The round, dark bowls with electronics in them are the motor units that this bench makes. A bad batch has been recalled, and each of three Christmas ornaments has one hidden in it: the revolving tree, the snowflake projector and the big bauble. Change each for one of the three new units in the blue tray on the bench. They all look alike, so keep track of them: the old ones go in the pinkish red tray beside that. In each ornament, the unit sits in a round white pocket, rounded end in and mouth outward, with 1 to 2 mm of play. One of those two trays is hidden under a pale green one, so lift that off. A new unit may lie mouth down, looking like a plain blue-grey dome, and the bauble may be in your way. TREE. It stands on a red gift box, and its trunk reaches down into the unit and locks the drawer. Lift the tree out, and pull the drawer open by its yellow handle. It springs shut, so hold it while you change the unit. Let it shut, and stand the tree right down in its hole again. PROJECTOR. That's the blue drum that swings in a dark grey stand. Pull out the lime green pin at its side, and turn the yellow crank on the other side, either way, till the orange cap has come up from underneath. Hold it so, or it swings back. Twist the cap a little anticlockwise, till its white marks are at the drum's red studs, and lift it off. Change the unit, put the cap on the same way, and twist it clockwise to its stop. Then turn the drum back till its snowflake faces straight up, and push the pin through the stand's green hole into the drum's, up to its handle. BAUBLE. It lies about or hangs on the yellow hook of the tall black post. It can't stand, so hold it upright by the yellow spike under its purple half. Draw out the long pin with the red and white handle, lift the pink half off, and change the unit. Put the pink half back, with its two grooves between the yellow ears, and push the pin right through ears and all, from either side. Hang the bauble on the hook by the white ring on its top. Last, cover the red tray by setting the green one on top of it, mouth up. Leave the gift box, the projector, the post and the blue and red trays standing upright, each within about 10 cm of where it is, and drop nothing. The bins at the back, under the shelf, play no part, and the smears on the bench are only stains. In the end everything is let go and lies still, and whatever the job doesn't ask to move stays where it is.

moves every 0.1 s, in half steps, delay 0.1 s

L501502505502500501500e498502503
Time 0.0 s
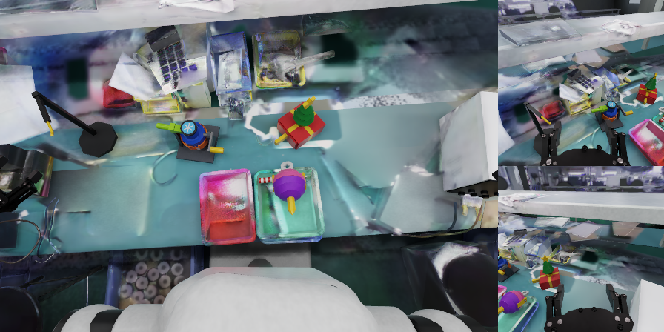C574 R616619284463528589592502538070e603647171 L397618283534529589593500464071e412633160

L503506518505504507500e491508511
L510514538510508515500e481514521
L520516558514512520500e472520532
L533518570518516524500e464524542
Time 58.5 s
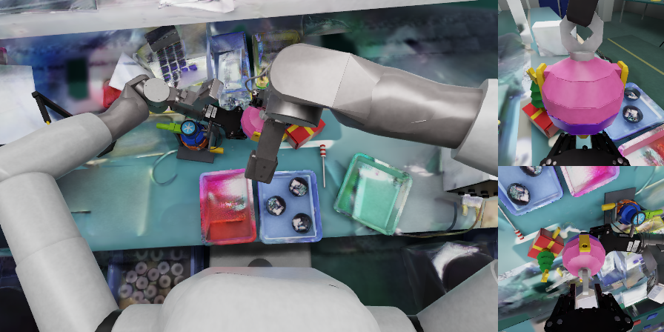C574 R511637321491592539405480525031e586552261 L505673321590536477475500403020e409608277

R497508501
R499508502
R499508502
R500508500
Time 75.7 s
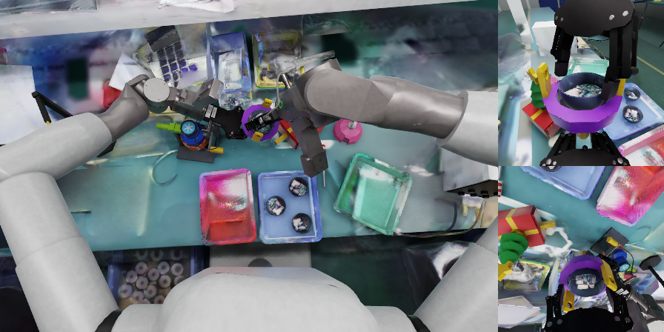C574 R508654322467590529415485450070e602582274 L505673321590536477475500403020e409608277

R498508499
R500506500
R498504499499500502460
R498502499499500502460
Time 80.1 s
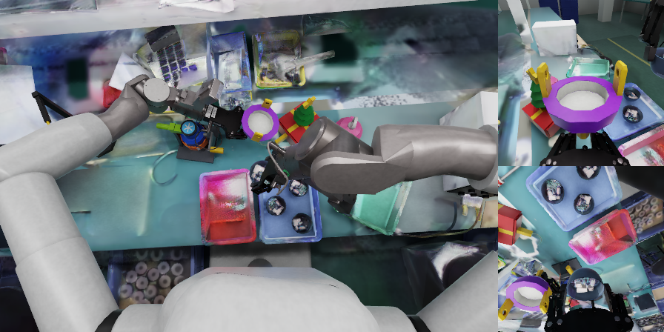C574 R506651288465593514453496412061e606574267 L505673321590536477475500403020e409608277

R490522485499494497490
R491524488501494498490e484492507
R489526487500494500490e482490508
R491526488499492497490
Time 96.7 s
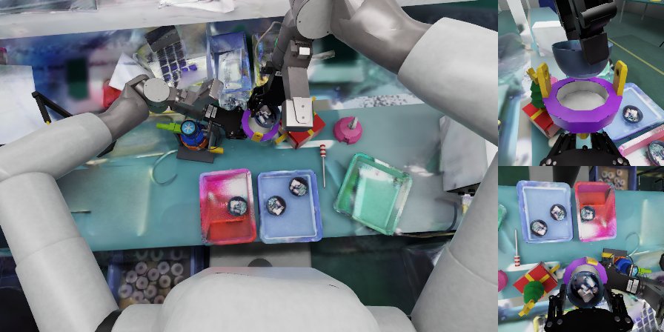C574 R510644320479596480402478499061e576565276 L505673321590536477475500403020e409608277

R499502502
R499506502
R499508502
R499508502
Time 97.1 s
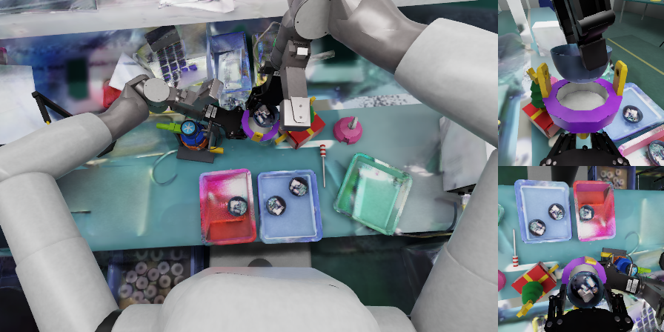C574 R510645320479596480402478499061e575565276 L505673321590536477475500403020e409608277

R500506500
R500506500
R500506500
R499506502e505512507
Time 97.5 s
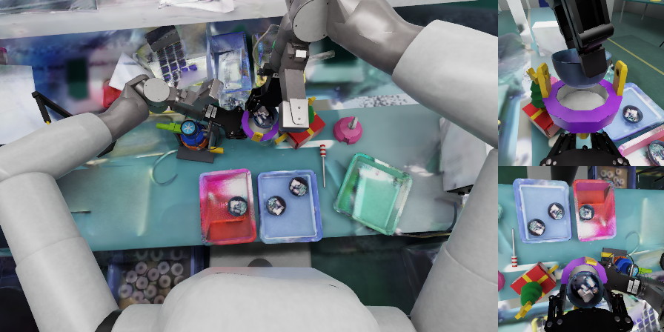C574 R509646320479596480402478499061e575566277 L505673321590536477475500403020e409608277

R500506500e505512507
R500506500
R499506502
R499506502
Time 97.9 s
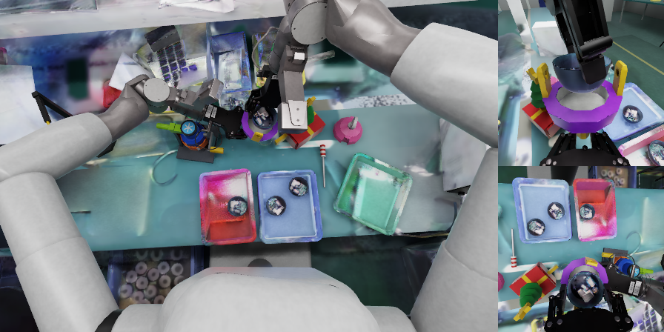C574 R509648320479596480402478499061e576568278 L505673321590536477475500403020e409608277

R499504502
hold
hold
hold
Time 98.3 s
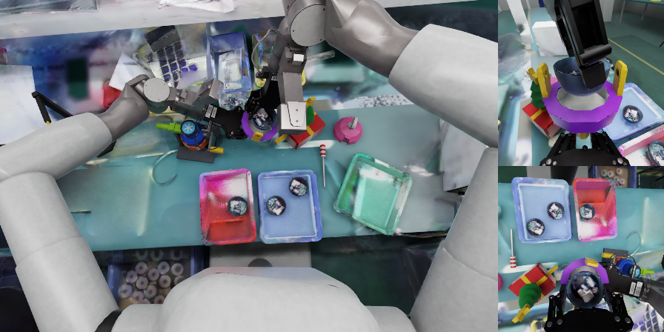C574 R509649321479596480402478499061e575568278 L505673321590536477475500403020e409608277

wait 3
R500504500
R500506500
R498508499498502499490
R498508499
R498508499
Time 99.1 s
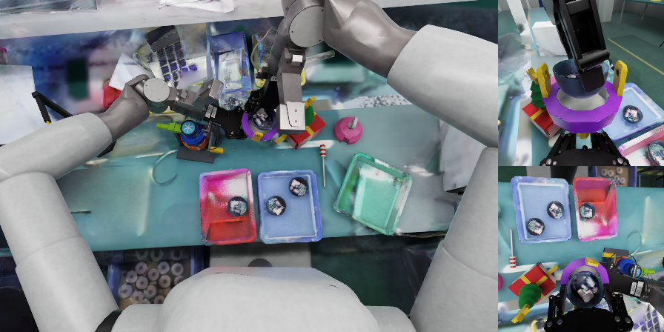C574 R509650321479596480402479499061e575569278 L505673321590536477475500403020e409608277

R500508500
R500506500
R498508499
R498508499
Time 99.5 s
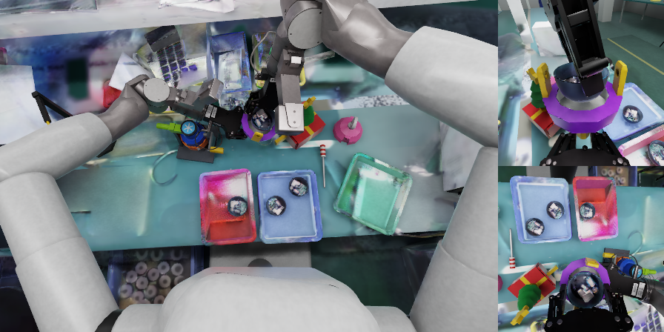C574 R509651321479596480402479500061e575569279 L505673321590536477475500403020e409608277

R498508499
R500506500
R500508500
R500508500
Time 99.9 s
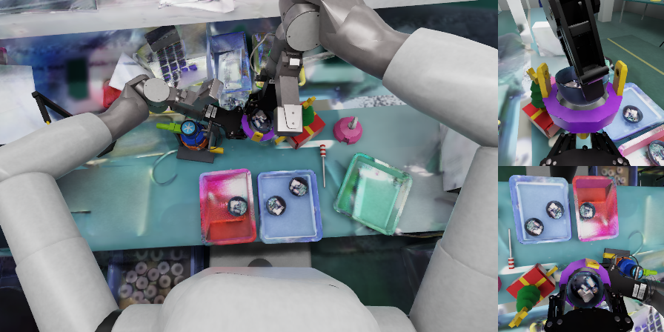C574 R508652321479596480402479499061e575570279 L505673321590536477475500403020e409608277

R500508500
R498508499
R498508499
R498508499
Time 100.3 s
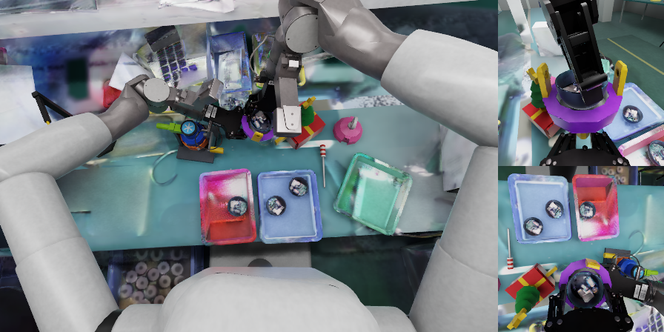C574 R508653321479596480402479500061e574570279 L505673321590536477475500403020e409608277

R500508500
R500508500
R500508500
R498508499
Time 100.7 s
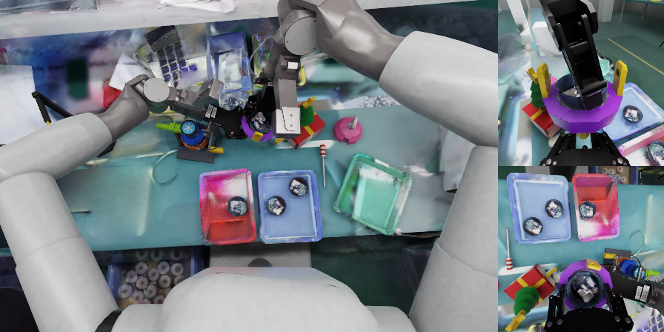C574 R508655321479596480402479500061e574571280 L505673321590536477475500403020e409608277

R498508499
R500508500
R500500500
L503496499
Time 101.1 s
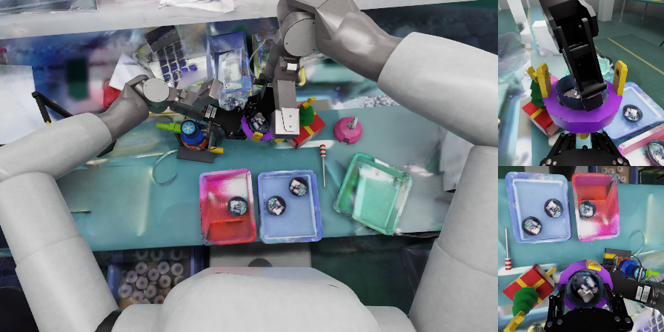C574 R507655321479596480402479500061e574571280 L505674321590537477475500403020e409608277

L503496499
hold
hold
R500502500500500500514
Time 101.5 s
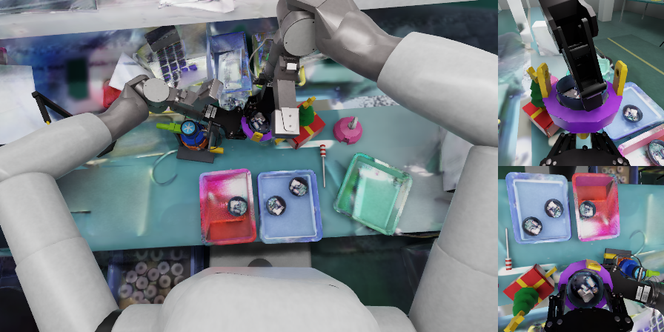C574 R507655321479596480402479500061e574571280 L505674321590536477475500403020e409608277

R500502500500500500510
R500502500500500500508
L497504501
L497504501
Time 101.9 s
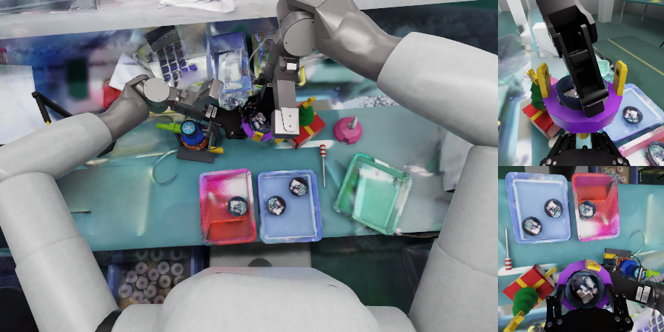C574 R507655321479596480402479500070e574571280 L505673321590536477475500403020e409608277

L497504501
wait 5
R503478499
R508458498
R517462498504502500500
R523476497507504500500
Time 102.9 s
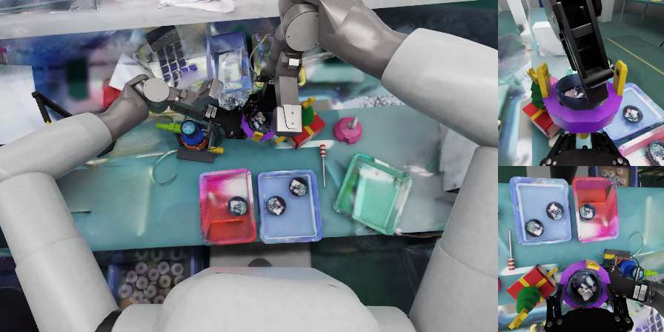C574 R509651320480596480402479500070e575569279 L505673321590536477475500403020e409608277

R526484492506504497500
R527484490505504496500
R527484490506504497500
R526486492506504497500
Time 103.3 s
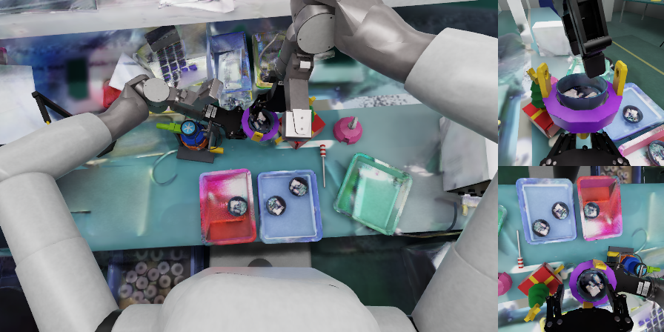C574 R514649319481597484402481502070e580565275 L505673321590536477475500403020e409608277

R520488493
R521496496504502498460
R527502497506504497460
R528504495505504499472
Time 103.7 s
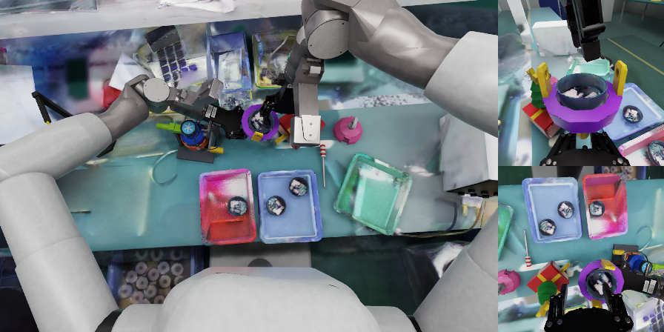C574 R518648318483598488401483504049e584563272 L505673321590536477475500403020e409608277

R528504495505504499491
R528506495505504499500
R528506495504504498500
R526504494504504498500
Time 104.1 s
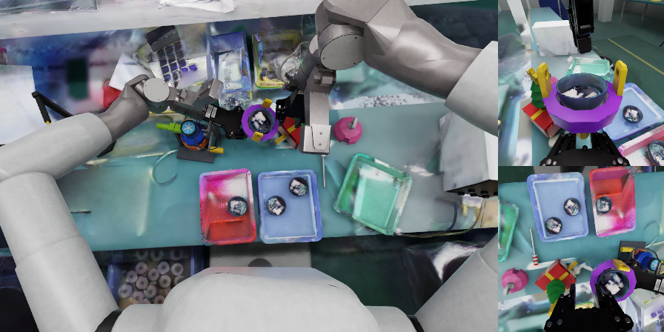C574 R523649317484598492401484505031e589562269 L505673321590536477475500403020e409608277

R518502497
R517502498504502498500e523510497
R518506501e524514498
R513506498502502501500
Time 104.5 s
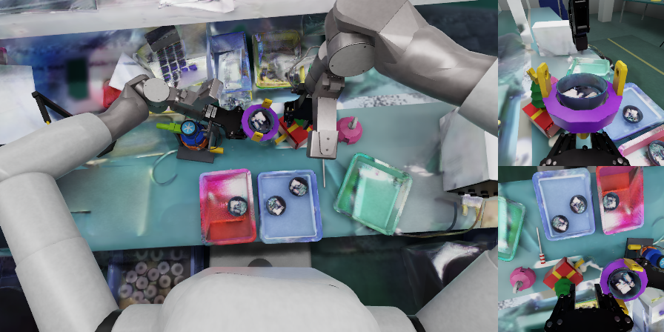C574 R528650316486599495401486508031e593562268 L505673321590536477475500403020e409608277

R514506499503502499500
R513504501
R512504500503502499500
R512502500
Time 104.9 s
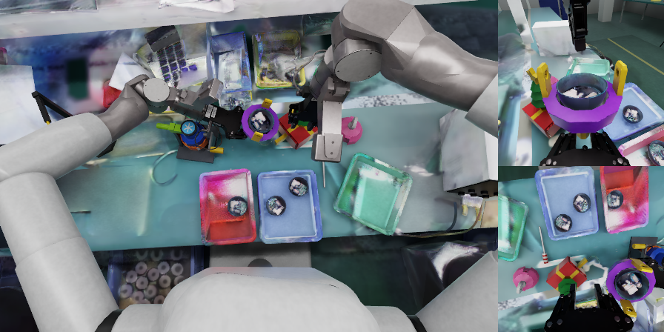C574 R531652316487599497401487508031e596563267 L505673321590536477475500403020e409608277

R510502499
R508502502503502499500
R509502501
R509500501e513512501
